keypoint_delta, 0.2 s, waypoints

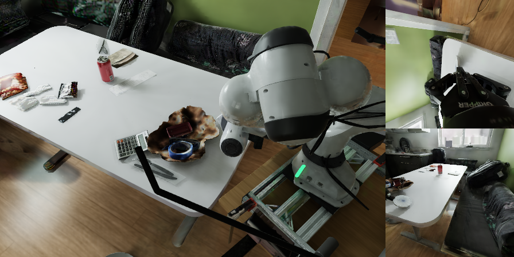R 205 846 856, 27 46 85, -12 89 -44, 7. Camera 904, 0 73 69, 100 0 0

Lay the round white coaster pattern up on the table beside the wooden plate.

R498516504502507496503494502
